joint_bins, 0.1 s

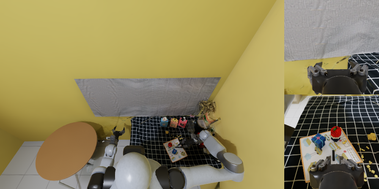R joints -139 -7 73 81 40 25 -68, 329 -402 20, 1 64 -77, 100 -1 1, 24. L joints 76 -75 -29 -115 -14 25 -2, 536 207 77, 95 -13 -30, -14 -99 0, 90. Camera -112 -43 1232, 70 0 -71, -2 -100 -2

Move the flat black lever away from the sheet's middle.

127 127 128 128 128 128 130 55 128 128 128 128 128 128 128 255
